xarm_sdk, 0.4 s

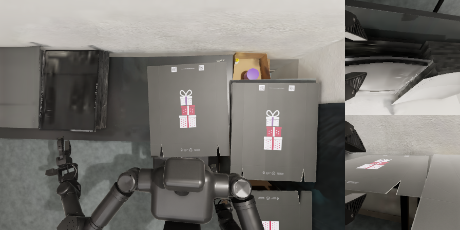R -21 -175 61, 92 24 -30, -29 -7 -95, 76. L 116 752 114, 80 33 -50, 52 1 85, 59. Camera 313 -19 1311, -3 8 -100, 2 -100 -8
right.set_servo_cartesian([-21.3, -175.0, 61.3, -107.4, 0.1, -75.3])
right.set_gripper_position(596)
left.set_servo_cartesian([115.8, 752.0, 114.0, 120.1, -9.4, 106.7])
left.set_gripper_position(468)

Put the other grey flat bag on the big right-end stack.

right.set_servo_cartesian([-15.0, -135.3, 30.1, -105.3, 0.1, -74.2])
right.set_gripper_position(674)
left.set_servo_cartesian([115.8, 752.0, 114.1, 120.1, -9.4, 106.7])
left.set_gripper_position(473)
